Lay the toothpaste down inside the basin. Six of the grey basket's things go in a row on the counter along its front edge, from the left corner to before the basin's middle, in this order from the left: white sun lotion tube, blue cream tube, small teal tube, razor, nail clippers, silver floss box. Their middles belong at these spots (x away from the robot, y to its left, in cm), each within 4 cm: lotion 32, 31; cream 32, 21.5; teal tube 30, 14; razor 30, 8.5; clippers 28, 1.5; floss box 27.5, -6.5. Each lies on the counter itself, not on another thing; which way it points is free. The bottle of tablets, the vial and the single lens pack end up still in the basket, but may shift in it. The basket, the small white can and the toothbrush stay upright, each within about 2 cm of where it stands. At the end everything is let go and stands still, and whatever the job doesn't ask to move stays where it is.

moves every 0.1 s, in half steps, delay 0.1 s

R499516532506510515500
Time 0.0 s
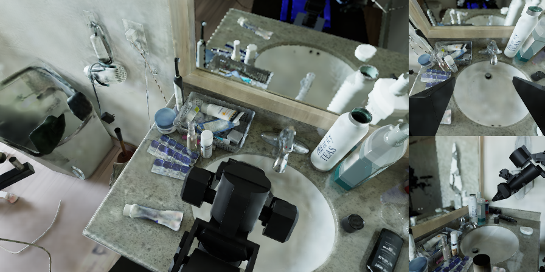C558 R520617298530564570591502460087

R500532563512522530500
R500548595519534545500
R501554611522540552500
R500558619522544556500
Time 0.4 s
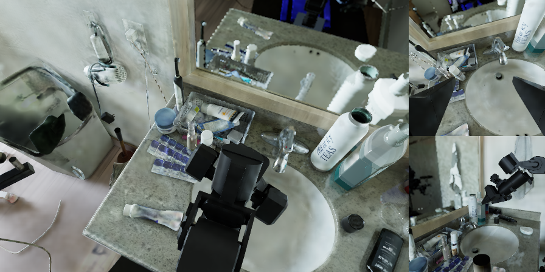C558 R519626315527564572577530444086

R500558617522544556500
R500558617522544556500
R502558618524546556500
R502560616520548556500
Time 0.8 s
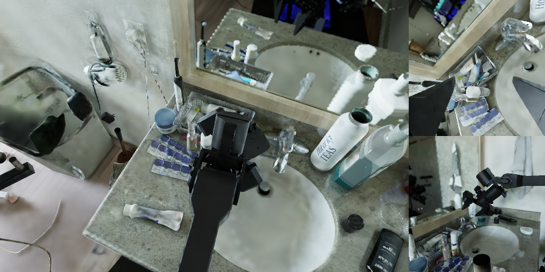C558 R520640339526565572538561431086

R503560614518548555500
R505562598509540546500
R510566580498532538500
R511560558490524529500
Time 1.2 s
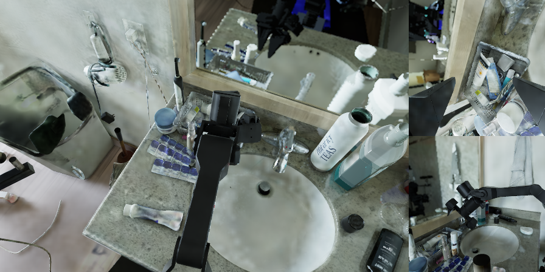C558 R520652357526568569499572430086

R511554544486520524500
R507530523492510513500
R501508508
hold
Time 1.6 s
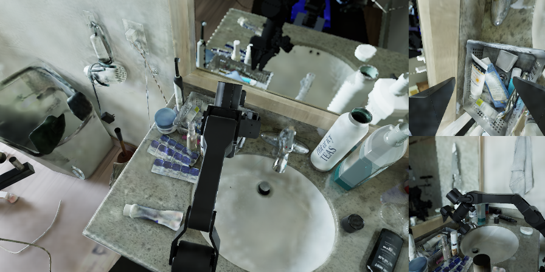C558 R521661364524576561482565426086

hold
hold
R501506504500500500492
R504512511500500498492
R505524517502500498485
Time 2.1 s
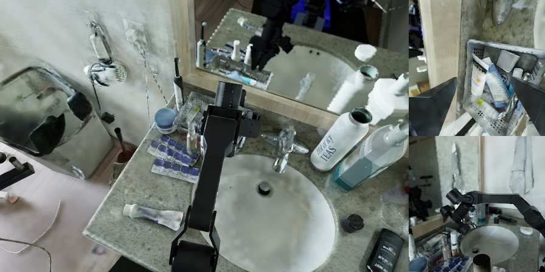C558 R522662365524575561482565426076

R507528519502502498489
R507528519502502500484
R507526517
R507520519502500498492
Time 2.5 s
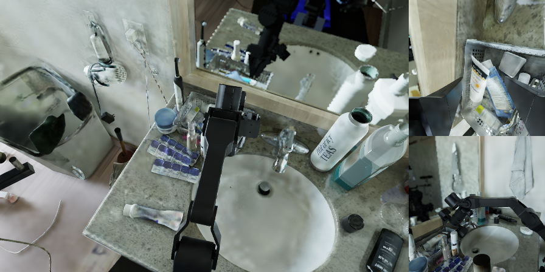C558 R523667369525575562483566427048

R507520519504500499505
R509522522506500499500
R509526522506500499500
R504518513502500498460
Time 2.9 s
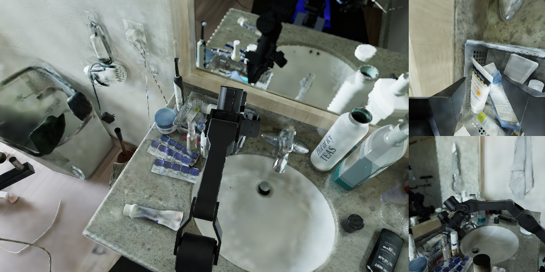C558 R525672373526572565483569430053

R501508504500500500460
R500500500500500500462
R500500500500500500483
R500504500498500500494
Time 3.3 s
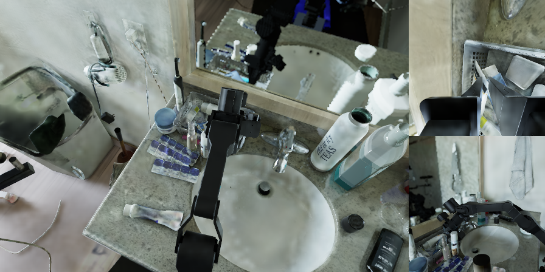C558 R525672373526572565483569430006

R500502500500500500494
R500500500500500500494
hold
R500468498506502499494
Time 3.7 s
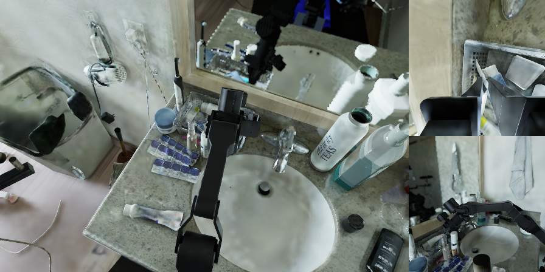C558 R525672373526572565483569430006

R501438494512500498494
R501422492515500496495
R499422492513500496500
R501452496508502499500
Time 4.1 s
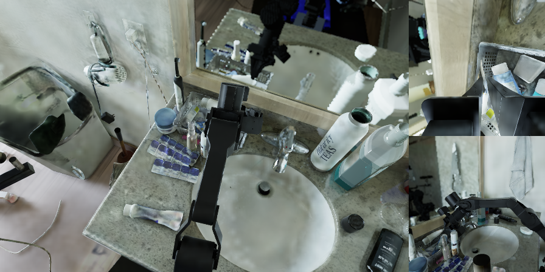C558 R525662372527567569484574435005

R500480498
R502496500
hold
hold
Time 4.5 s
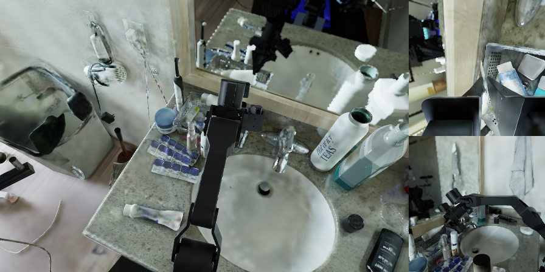C558 R525658372527565571484575436005

hold
R503464490506500501496
R507432481512502500496
R508402463518502499496
R504390450522500499496
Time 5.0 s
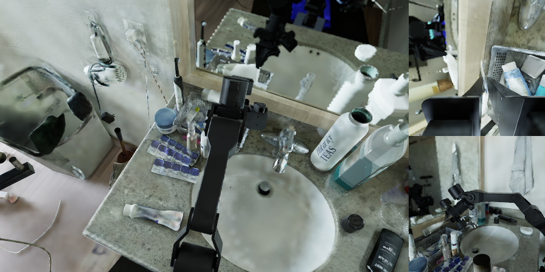C558 R526649370528561574484579441005

R482418422517494497496
R461448401511488492496
R444478392506482487496
R440486390504480484496
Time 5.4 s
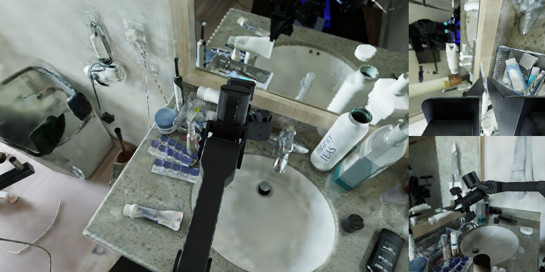C558 R520634351525551582491586449005

R430490392499468469496
R421496397491456452496
R414502414484438431496
R412506428478428420496
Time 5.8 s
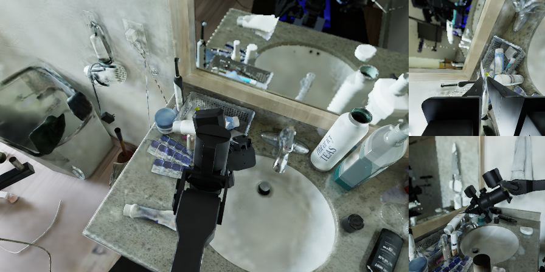C558 R505631331514549586532580449005

R413508436481422414496
R413506436485420413496
R413508436491418414496
R413508436495416416496
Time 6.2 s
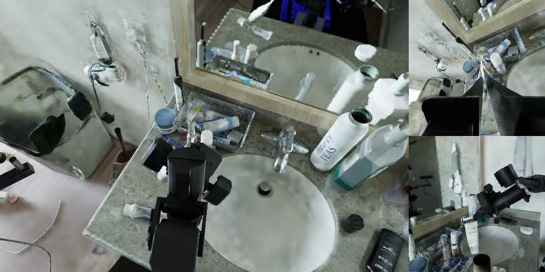C558 R487632318496555583591537480005

R415508436501412417496
R415510436504410420496
R416518442512408423496
R419528447516406424496
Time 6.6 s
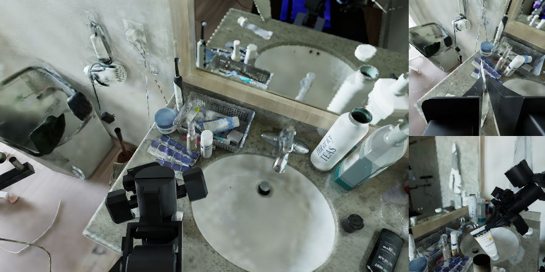C558 R469633306476561576589484542005

R424544456521406426496
R427556460523406429496
R431564465529404432496
R430564467532402436496
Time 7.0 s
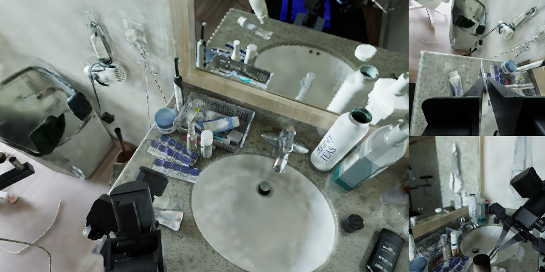C558 R456642299461565565537447576005

R428566469537402441496
R428568467541400444496
R438568470538412453496
R445566475532424464496
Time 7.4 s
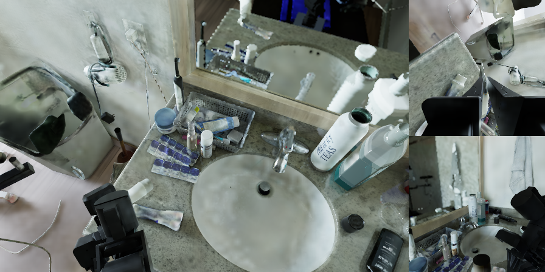C558 R441655292447569550461428558004

R460558484521450479496
R472552488514468486496
R481550493507484493496
R485552494503490496496
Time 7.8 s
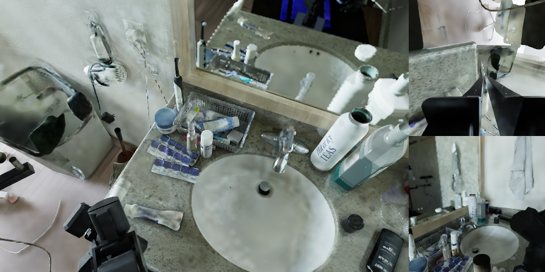C558 R433667288441570540435430529004

R488550496
R490550497500496500496
R494530497500498500516
R498510500500498500516
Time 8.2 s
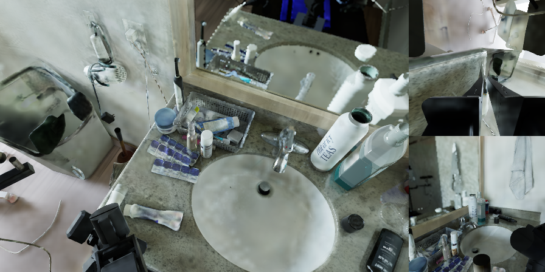C558 R431675287441571539434430527005

R500500500500500500514
hold
hold
hold
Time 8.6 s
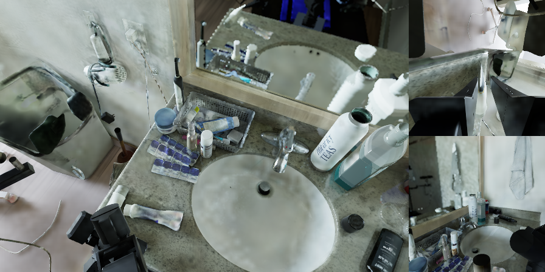C558 R431676287440570539434430527018

hold
R504498499500500500513
R507494497500502500513
R511486494500502500525
R514482490500502500519
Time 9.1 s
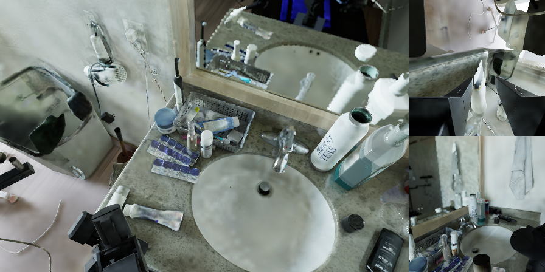C558 R432675287441570539434430527042

R526462490486516498528
R534448491475528494515
R531462507457546489511
R523488520444558483500
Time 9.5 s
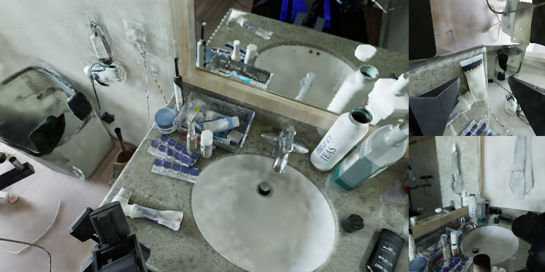C558 R438667286451579537438439549071

R516500529443566477500
R516504529447566474500
R516506529456564469500
R516506529461564466500
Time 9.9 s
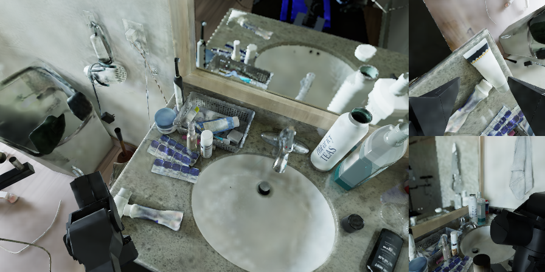C558 R441668292480596519463474589071

R514506528468562461506
R516504529472562459506
R514502528493560467500
R514500528512556472500
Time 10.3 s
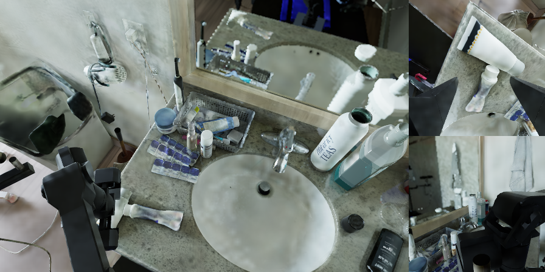C558 R445669297513599503501496600078

R510500526519544481500
R507500519518534489500
R504500511511518496500
R501502504502506498500
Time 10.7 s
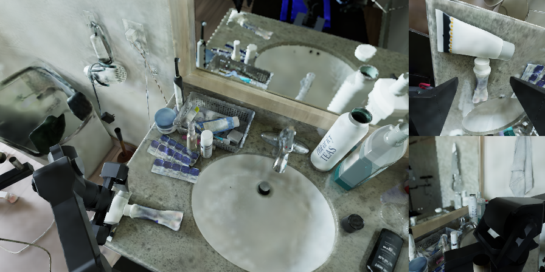C558 R446669302525596511524483595078

hold
hold
hold
hold
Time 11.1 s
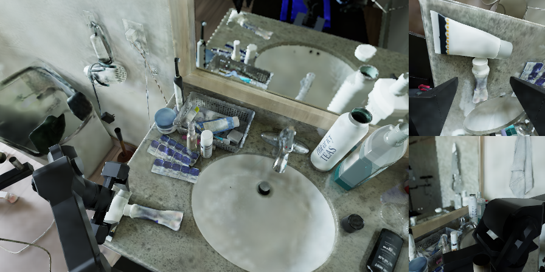C558 R446669302525596511524483596078

R523522497493502495490
R541544494483504489490
R548554493477504488492
R541550494477504488494
R529546494481502491493
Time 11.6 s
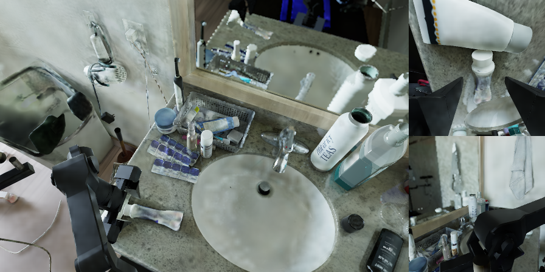C558 R454677301530595500525492596059

R521546493485500492500
R511526496492498497460
R504508499496500497460
R500500500498500500460
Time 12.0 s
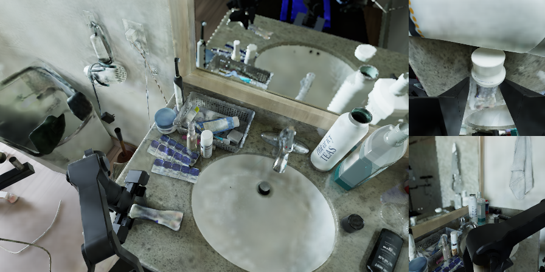C558 R457684300534594492525499597024

R500498500500500500477
R500500500500500500478
R500500500500500500478
R500500500500500500478
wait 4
R500474500510500503490
R500446502519500509490
